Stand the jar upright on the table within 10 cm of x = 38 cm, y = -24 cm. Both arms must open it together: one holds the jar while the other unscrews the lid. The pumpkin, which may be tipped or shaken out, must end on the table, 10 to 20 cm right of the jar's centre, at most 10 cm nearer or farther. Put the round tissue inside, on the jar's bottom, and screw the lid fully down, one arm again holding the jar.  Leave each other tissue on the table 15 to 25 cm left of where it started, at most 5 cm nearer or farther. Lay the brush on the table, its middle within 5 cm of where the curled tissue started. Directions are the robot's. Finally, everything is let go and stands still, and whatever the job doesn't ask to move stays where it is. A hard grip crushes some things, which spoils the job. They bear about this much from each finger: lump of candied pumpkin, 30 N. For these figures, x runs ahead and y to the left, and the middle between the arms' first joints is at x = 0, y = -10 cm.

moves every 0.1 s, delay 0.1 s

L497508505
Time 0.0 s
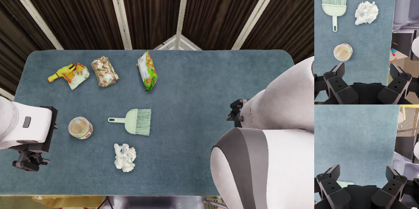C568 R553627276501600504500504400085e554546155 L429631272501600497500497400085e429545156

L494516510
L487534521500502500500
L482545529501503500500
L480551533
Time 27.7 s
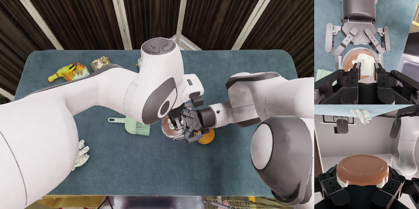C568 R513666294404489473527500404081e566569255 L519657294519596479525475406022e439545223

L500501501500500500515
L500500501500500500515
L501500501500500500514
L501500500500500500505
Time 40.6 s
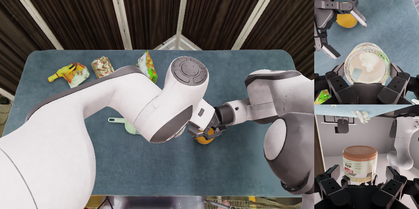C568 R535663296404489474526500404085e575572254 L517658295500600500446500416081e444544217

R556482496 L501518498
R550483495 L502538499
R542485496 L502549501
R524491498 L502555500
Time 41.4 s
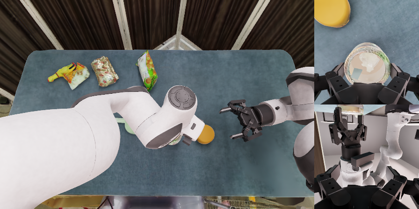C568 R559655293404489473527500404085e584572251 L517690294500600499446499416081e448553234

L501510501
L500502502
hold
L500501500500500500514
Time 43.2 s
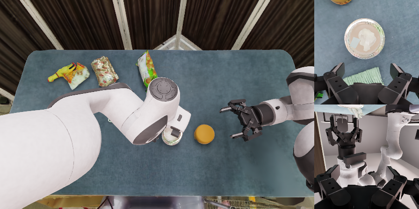C568 R559655294404489474527500404085e584572251 L499684301500600500462500407085e442549230

L442507516500486500462
L441508517500487500462
L442512518500487499465
L443514517500487499475
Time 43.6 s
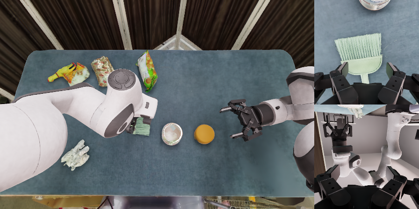C568 R559655294404489474527500404085e584572251 L474687309500600500483500401062e436549230

L459520512500491499485
L475524508500495499495
L494522503
L498517502
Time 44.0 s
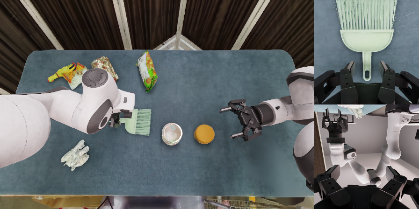C568 R559655294404489474527500404085e584572251 L461696313501600499493499400046e432551235

L501507501
L501502501
hold
hold
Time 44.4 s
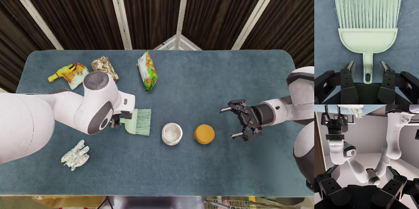C568 R559655294404489474527500404085e584572251 L461698313501600500493500400046e432553238

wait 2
L500503499
L500505499
L500510500
L500512501
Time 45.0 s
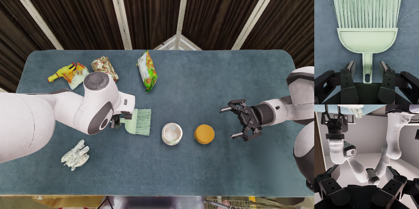C568 R559655294404489474527500404085e584572251 L461700313501600499493499400046e432554239

L500511501500499501500
L500507502
L500502502500500500460
L500500501500500500460
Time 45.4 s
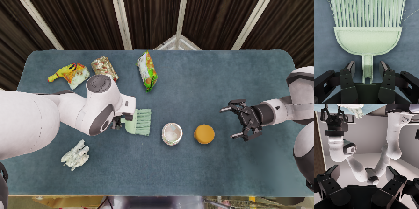C568 R559655294404489474527500404085e584572251 L461703313500600499494499400043e433555241

L499500500500500500460
L501500500500500500467
L500500500500500500477
L500500500500500500481
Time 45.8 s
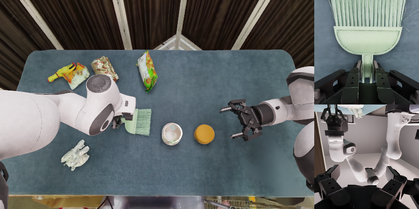C568 R559655294404489474527500404085e584572251 L461703313500600499494499400019e433555240

L500500500500500500481
L500487499500500500481
L500473498
L505472474
L508483450
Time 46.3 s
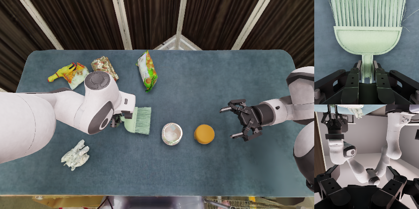C568 R559655294404489474527500404085e584572251 L461695311499600499494499400019e433551234

L512498432
L512499433
L510498444
L508498454
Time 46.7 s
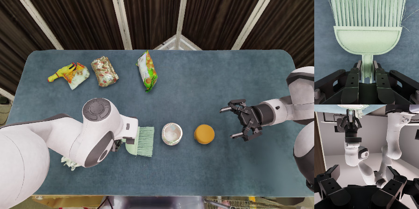C568 R559655294404489474527500404085e584572251 L465694283499600499493499400019e436544222

L504511476
L502524489
L501525500
L500517502
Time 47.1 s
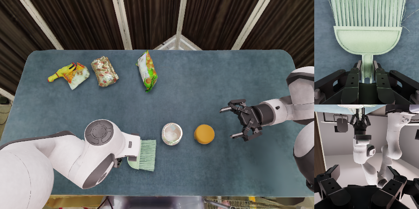C568 R559655294404489474527500404085e584572251 L466702276500600499494499400019e437544221

L500502503501500500532
L501499500501500500532
L500499500501500500531
L500500500500499500522
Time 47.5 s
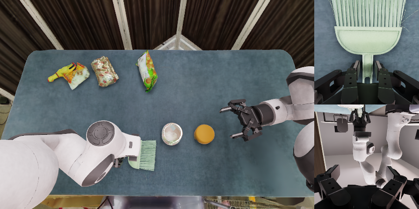C568 R559655294404489474527500404085e584572251 L466703276500600500493500400038e437546225

L500500500500500500512
hold
hold
hold
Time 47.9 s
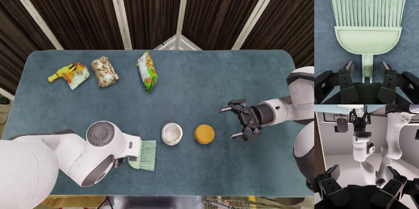C568 R559655294404489474527500404085e584572251 L466703276500600500493500400050e437545224

hold
L500493500
L500487500
L499471501
L499462501
